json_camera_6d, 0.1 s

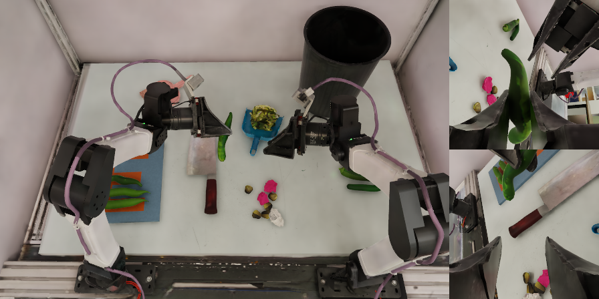R 117 -11 916, -95 -7 31, 31 -33 89, 46. L 4 -50 941, 98 -6 20, 20 -4 -98, 19. Camera 968, -2 -51 -86
{"right": {"position": [0.117, -0.011, 0.916], "rotation": [-0.046, -0.940, -0.338, 0.315, -0.334, 0.888], "gripper": 0.046}, "left": {"position": [0.004, -0.050, 0.941], "rotation": [-0.066, -0.998, 0.022, 0.203, -0.035, -0.979], "gripper": 0.019}}

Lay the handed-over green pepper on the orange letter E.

{"right": {"position": [0.156, 0.006, 0.922], "rotation": [-0.234, -0.917, -0.324, 0.349, -0.390, 0.852], "gripper": 0.046}, "left": {"position": [-0.034, -0.036, 0.935], "rotation": [0.095, -0.994, -0.053, 0.240, 0.075, -0.968], "gripper": 0.006}}
